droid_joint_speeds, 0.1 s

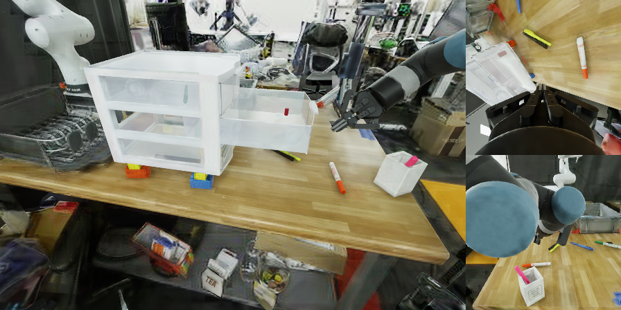R joints -212 -75 122 -112 -42 6, 508 54 163, 16 78 -61, -70 -34 -62, 1. Camera 126 536 423, 76 -35 -55, -41 -91 1

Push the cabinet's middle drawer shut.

[0.26, 0.16, -0.11, -0.40, 0.02, 0.44, 1.00]
